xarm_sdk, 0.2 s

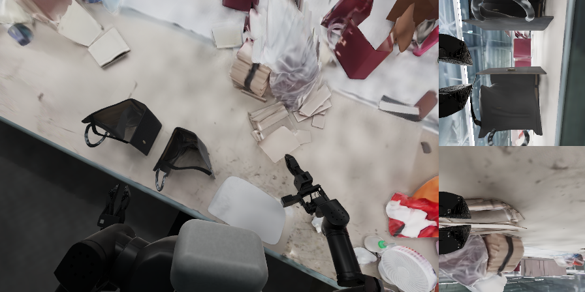R 557 -140 77, 66 67 -34, 25 24 94, 8. L 119 439 152, 97 25 0, -25 97 0, 27. Camera 159 17 1117, 29 13 -95, 43 -91 0
right.set_servo_cartesian([557.3, -140.5, 77.0, 110.2, -0.2, 135.0])
right.set_gripper_position(75)
left.set_servo_cartesian([118.7, 439.5, 152.2, -51.6, 89.7, -37.0])
left.set_gripper_position(251)

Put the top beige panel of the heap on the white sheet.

right.set_servo_cartesian([526.6, -141.5, 81.1, 110.1, -0.3, 141.0])
right.set_gripper_position(0)
left.set_servo_cartesian([118.8, 439.3, 152.3, -34.8, 89.8, -20.3])
left.set_gripper_position(257)
